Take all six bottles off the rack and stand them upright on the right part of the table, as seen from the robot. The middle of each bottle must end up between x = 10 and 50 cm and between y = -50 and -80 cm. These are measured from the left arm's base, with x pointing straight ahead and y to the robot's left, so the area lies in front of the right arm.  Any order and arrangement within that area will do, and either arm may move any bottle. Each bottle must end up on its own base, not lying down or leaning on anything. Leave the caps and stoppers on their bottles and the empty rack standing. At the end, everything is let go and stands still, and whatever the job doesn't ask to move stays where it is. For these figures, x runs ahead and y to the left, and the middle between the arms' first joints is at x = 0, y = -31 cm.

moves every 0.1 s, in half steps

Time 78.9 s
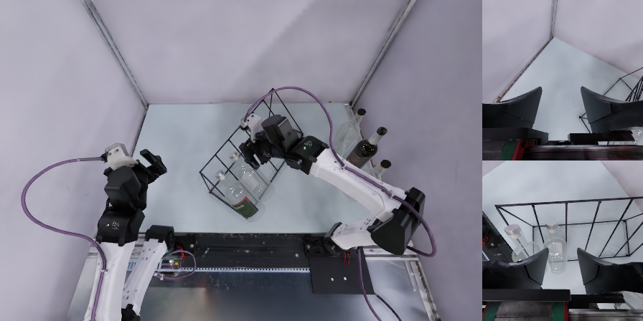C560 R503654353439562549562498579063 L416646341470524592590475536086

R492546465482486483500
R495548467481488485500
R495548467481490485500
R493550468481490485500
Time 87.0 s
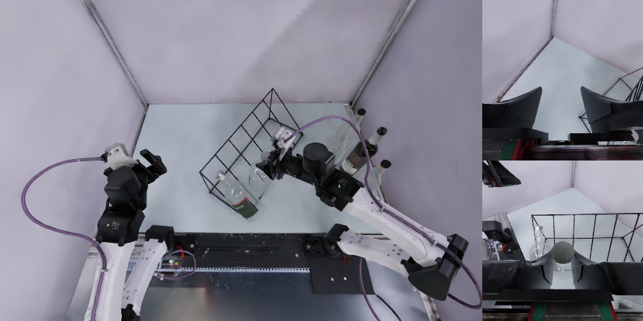C560 R510643340420524555556501583032 L416646341470524592590475536086

R498486510506502505490
R499494506
R498496504
R498498504
R499496506
R508498506504504502490
R515498505503506499490
R535498501501512498490
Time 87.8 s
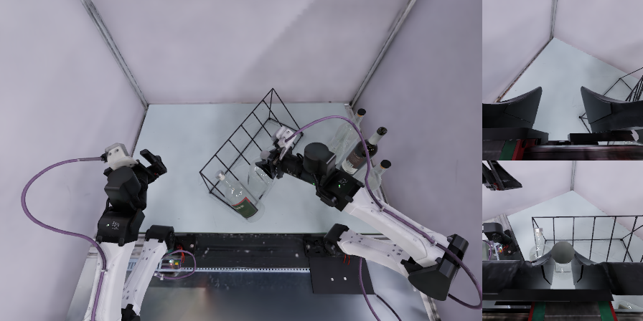C560 R510642340420522555557501582032 L416646341470524592590475536086

R555502499499518497490
R579508496498526495490
R595518495493532490490
R600536497488536488490
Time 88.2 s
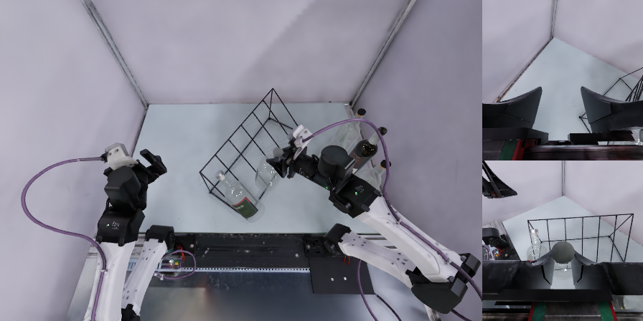C560 R520636339425517564565500576032 L416646341470524592590475536086

R602554498483538484490
R602566503481542485490
R600574506481544485490
R601578509480546486490
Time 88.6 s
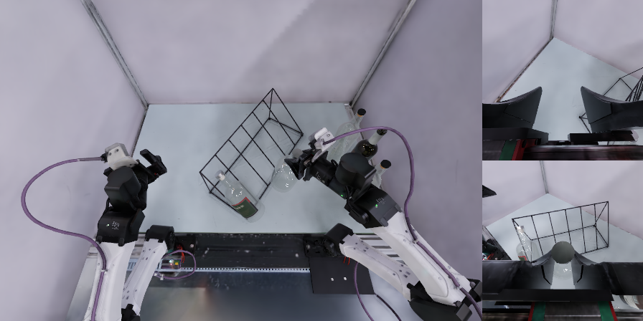C560 R534636339437519575577500564032 L416646341470524592590475536086

R602578514481548489490
R601576515483550490490
R600576517483552490490
R598574516484552493490
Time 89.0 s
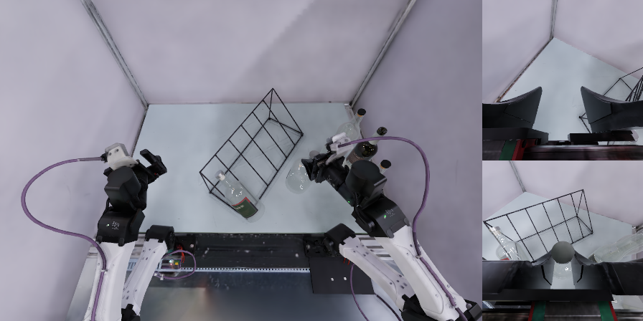C560 R550641340459521589591500542032 L416646341470524592590475536086

R600572517484552493490
R603572516484552493490
R603570516484552493490
R599570515483552494490
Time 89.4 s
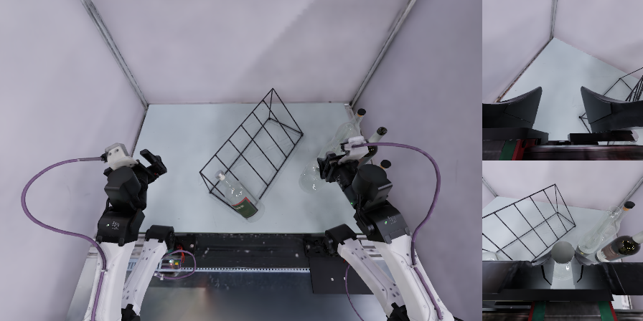C560 R565644342483522596598500517032 L416646341470524592590475536086

R597570514484550497490
R592568511484544497490
R588568510484540497490
R573566509486528498490
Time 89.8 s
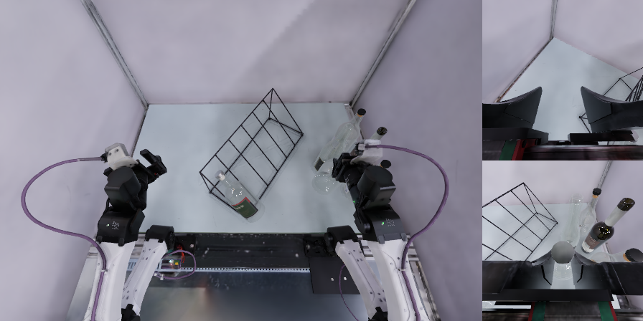C560 R581648342507524597600501492032 L416646341470524592590475536086

R555564510487514499490
R534562511490502498490
R519556511493494497490
R503554512495490496490
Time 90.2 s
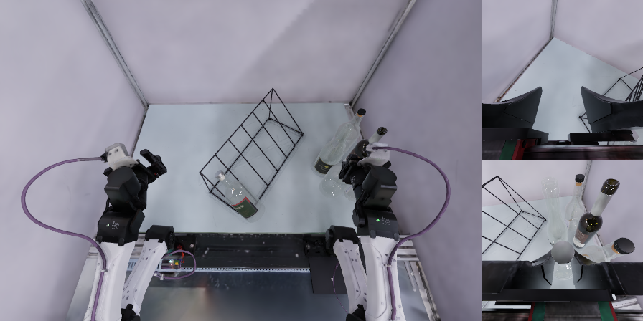C560 R589654342517528595598501482032 L416646341470524592590475536086

R494554513495488498490
R492554512495490498490
R494548508495492498490
R497544507495494496490
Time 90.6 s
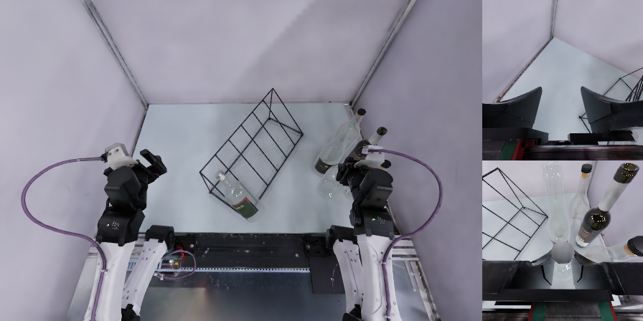C560 R588660343512529595599502487032 L416646341470524592590475536086

R499542506495496496490
R499544506495496496490
R500542504495498498490
R500540504495498498490
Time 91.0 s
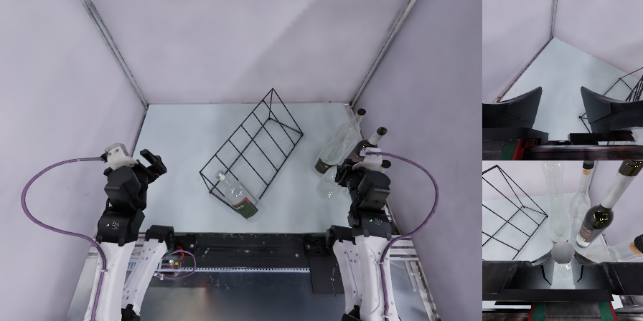C560 R588662343512528595599502487032 L416646341470524592590475536086

R500538504495498498490
R502534505495498498490
R502532505493498497490
R500530504493498497490
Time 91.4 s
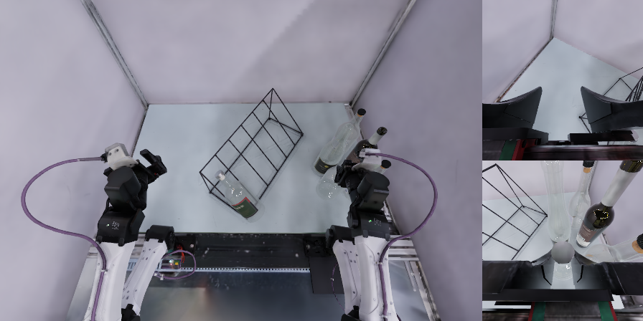C560 R588663343512528595599502487032 L416646341470524592590475536086

R500528504493498497490
R500528504495498498490
R502528505493498497490
R501524503495498498490
